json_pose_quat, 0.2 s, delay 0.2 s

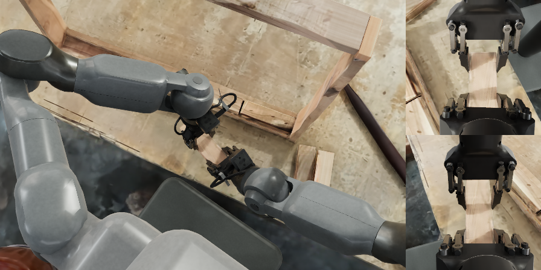R 335 110 86, 14 53 -84, 97 -26 0, 51. L 348 157 88, -5 -19 -98, -97 26 0, 51. Camera 108 -7 1310, 20 14 -97, 57 -82 0
{"right": {"position": [0.335, 0.110, 0.086], "rotation": [0.173, -0.760, -0.584, -0.226], "gripper": 0.051}, "left": {"position": [0.348, 0.157, 0.088], "rotation": [0.078, 0.607, -0.788, 0.061], "gripper": 0.051}}

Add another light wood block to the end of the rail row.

{"right": {"gripper": 0.017}, "left": {"position": [0.347, 0.157, 0.088], "gripper": 0.009}}
